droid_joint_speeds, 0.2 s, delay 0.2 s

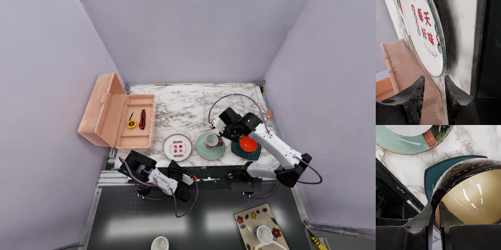R joints 41 69 74 -80 6 -23, 167 -198 200, 25 10 -96, 88 -45 18, 7. L joints -116 96 36 -52 -58 -25, 72 128 45, 85 -19 -48, -47 11 -87, 27. Camera -167 41 950, 49 0 -87, -1 -100 0

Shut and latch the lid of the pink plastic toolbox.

[0.00, 0.00, 0.00, 0.00, 0.00, 0.00, 1.00, 0.54, -0.44, 0.19, -0.03, 0.02, 0.44, 0.69]
